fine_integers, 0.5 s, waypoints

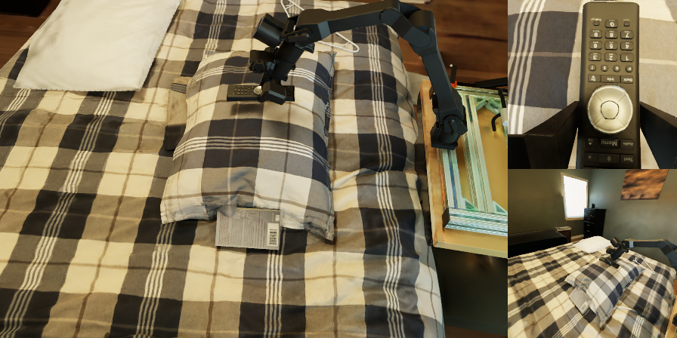R 516 -4 263, 43 8 -90, 16 -99 -2, 45. Camera 381 857 1084, 11 -59 -80, -98 -18 0
51570,-355,26289,-30024,-2305,-6966,4507

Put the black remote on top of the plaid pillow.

51948,-1223,25763,-30142,-2503,-7207,27
